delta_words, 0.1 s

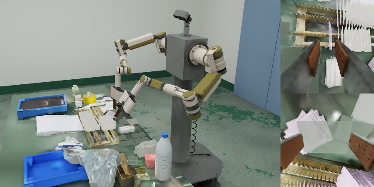R -165 808 1869, -3 100 4, 57 5 -82, 82. L -145 739 1590, -56 83 0, -34 -23 91, 25. Camera 880, 0 34 94, 100 0 0

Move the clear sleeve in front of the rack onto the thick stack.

R right 10 away 51 ccw 2 close 19 L left 1 up 2 near 1 tipaway 0 close 1
